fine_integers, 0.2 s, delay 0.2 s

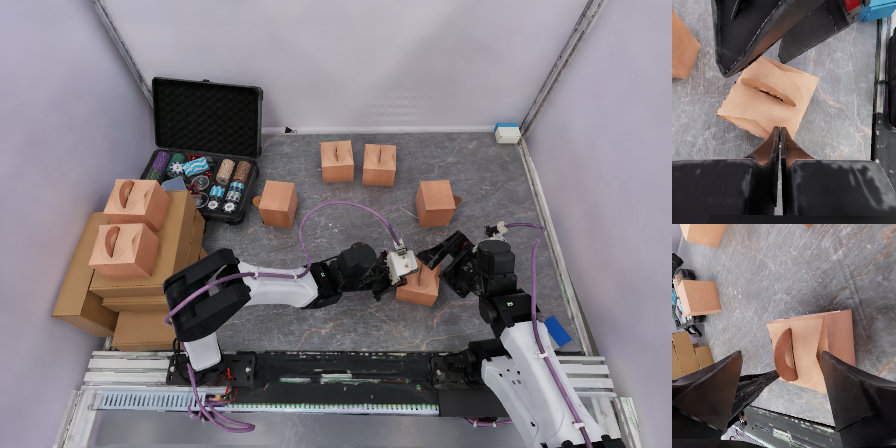R 223 -213 128, 73 29 -61, -28 -69 -67, 83. L 192 -144 101, 22 -89 -40, -97 -23 -2, 0. Camera -139 -8 952, 50 3 -87, 2 -100 -2
22327,-21322,12793,-22853,7463,-9058,8297,19157,-14351,10098,17100,-13666,11285,0

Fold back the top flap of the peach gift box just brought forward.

22681,-20529,11748,-22943,7317,-9044,8418,18953,-14502,9073,17351,-13751,10975,0
